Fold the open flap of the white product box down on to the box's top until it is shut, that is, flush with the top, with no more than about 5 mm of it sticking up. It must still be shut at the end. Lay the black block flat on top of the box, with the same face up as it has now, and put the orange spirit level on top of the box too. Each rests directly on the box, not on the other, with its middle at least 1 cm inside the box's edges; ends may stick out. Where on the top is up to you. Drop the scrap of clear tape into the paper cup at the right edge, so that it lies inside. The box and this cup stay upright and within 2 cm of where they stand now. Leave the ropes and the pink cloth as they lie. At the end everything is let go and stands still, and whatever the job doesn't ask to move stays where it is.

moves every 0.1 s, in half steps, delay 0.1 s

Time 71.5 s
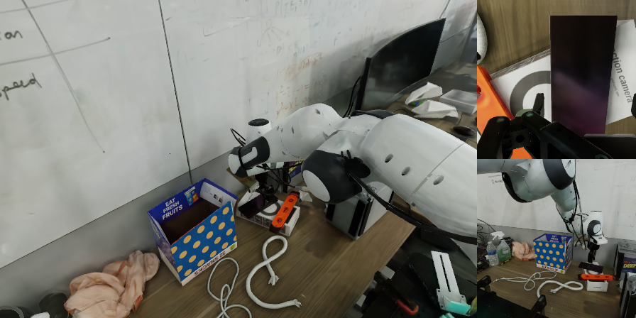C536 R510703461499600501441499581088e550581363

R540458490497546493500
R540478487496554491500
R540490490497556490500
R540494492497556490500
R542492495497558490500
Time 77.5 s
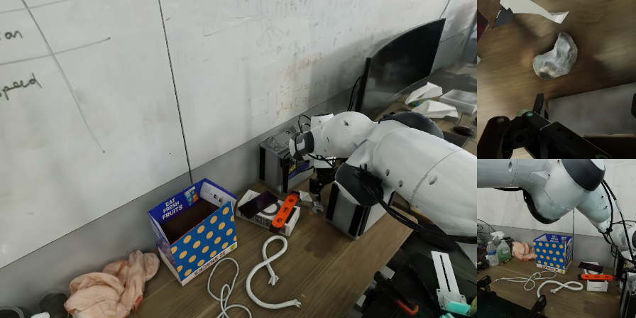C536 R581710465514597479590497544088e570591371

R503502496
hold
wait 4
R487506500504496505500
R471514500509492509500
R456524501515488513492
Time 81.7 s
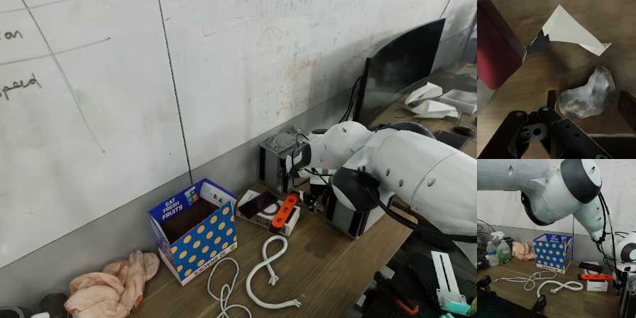C536 R572724465506599490586500550064e569595370

R499500498498500501491
R499498498498500501484
R499498498498500501492
R499498498500500500485
R499500498500500500492
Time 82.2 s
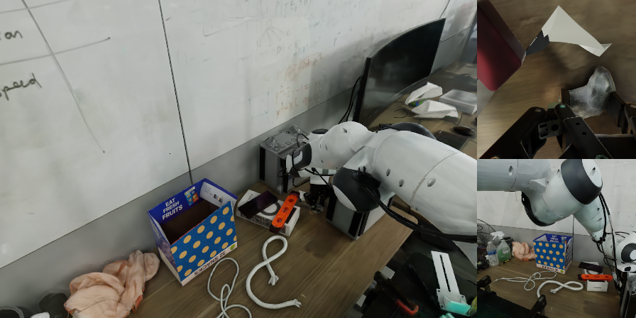C536 R572724465506599490586500550041e569595370

R499500498500500500484
R500500500500500500491
R500500500500500500469
R500500500500500500475
R500500500500500500476
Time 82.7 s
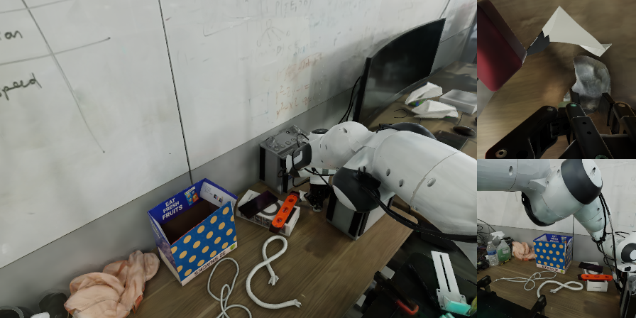C536 R572724465506599490586500550025e569595370

R500500500500500500476
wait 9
R500468500
R500438500503500501490
R504398503505500502490
R510366502508498503490
R520342506512498501490
R531332505513498500490
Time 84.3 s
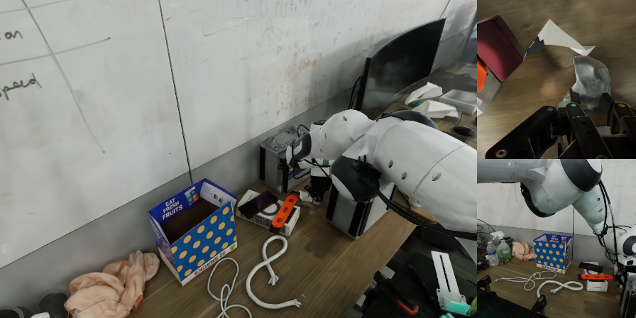C536 R572713469505600493587499550025e567587370

R539332503515498499490
R542336500517498498490
R544340499516498497490
R546342498516498497490
R557350495518496496490
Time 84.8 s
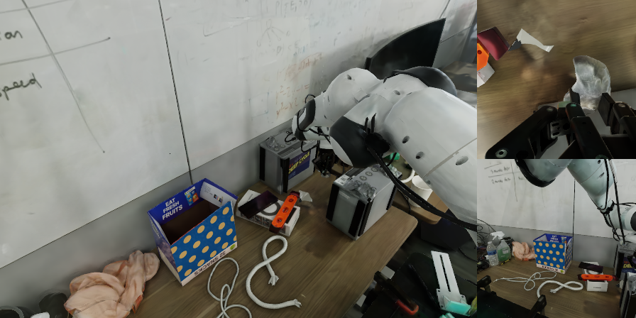C536 R579684476507600503587493550025e564565368

R571356495518496496490
R583388484513496498490
R592420474507496501490
R594444470
R571468472
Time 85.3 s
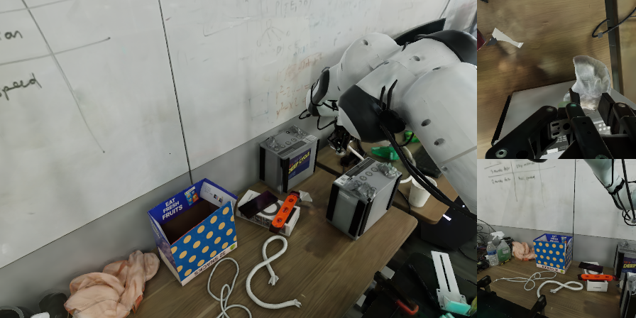C536 R592662480509599511586487549025e566550365

R573482471
R576490472
R586494472
R569492473
R572492474
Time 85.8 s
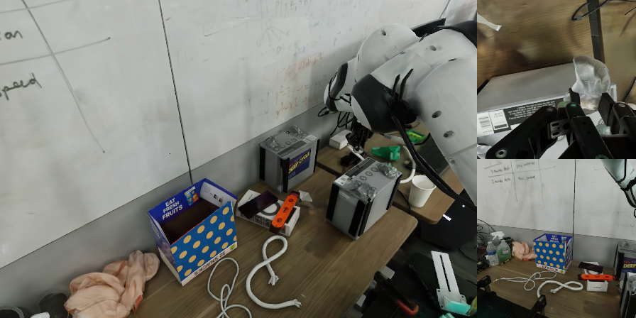C536 R607660478509599510586487549025e571548365

R574492473503496505490
R581492474503496505490
R564492476503496505490
R565494478503496507490
R565494478503496507490
